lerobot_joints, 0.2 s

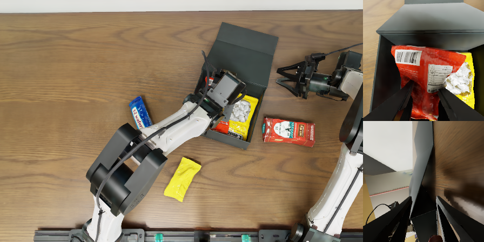R joints -19 140 92 -29 -74 18, 484 -253 43, 38 88 -28, -20 -22 -95, 46. L joints -42 117 79 -22 -13 -19, 393 -49 60, 51 -16 -84, -32 -95 -2, 31. Camera 32 31 899, 34 2 -94, 1 -100 -2
{"right_j1.pos": -19.2, "right_j2.pos": 140.3, "right_j3.pos": 91.9, "right_j4.pos": -29.4, "right_j5.pos": -73.7, "right_j6.pos": 18.5, "right_grip.pos": 51, "left_j1.pos": -42.4, "left_j2.pos": 117.5, "left_j3.pos": 79.1, "left_j4.pos": -21.7, "left_j5.pos": -12.5, "left_j6.pos": -18.6, "left_grip.pos": 35}

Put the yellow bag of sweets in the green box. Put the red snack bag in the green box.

{"right_j1.pos": -19.2, "right_j2.pos": 140.3, "right_j3.pos": 91.9, "right_j4.pos": -29.4, "right_j5.pos": -73.7, "right_j6.pos": 18.5, "right_grip.pos": 51, "left_j1.pos": -41.0, "left_j2.pos": 120.5, "left_j3.pos": 82.2, "left_j4.pos": -25.7, "left_j5.pos": -9.6, "left_j6.pos": -18.9, "left_grip.pos": 47}
